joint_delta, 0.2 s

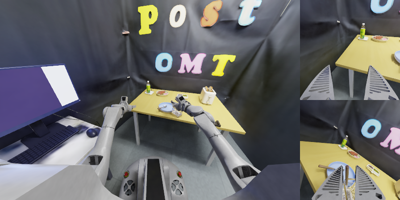R joints -74 -18 -8 -105 -12 -33 16, 507 -210 192, 96 17 -24, 27 -85 45, 41. L joints 68 1 1 -101 0 54 0, 514 234 131, 90 1 -44, 0 -100 -2, 119. Base. Camera -242 24 588, 89 0 -46, 0 -100 0

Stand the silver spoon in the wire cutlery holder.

R492469461492460515497501 B500500500
